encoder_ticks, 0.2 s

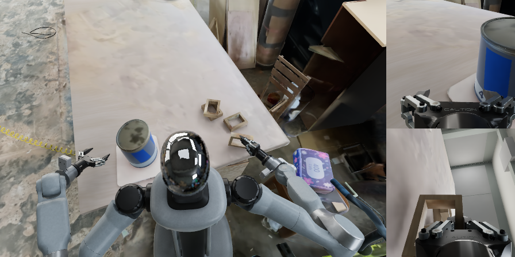R joints -143 32 76 119 -36 30 30, 347 -303 920, 80 59 -6, 12 -7 99, 15. L joints 137 -49 -111 -122 -58 29 46, 301 440 951, 75 -33 -57, -40 -92 1, 101. Camera -190 -9 1937, 52 -3 -86, -7 -100 -1
423,2413,2909,3396,1634,2392,2392,15,3604,1494,782,660,1385,2376,2577,101

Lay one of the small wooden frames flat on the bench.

364,2415,2971,3468,1782,2356,2297,0,3604,1494,782,660,1385,2376,2577,101
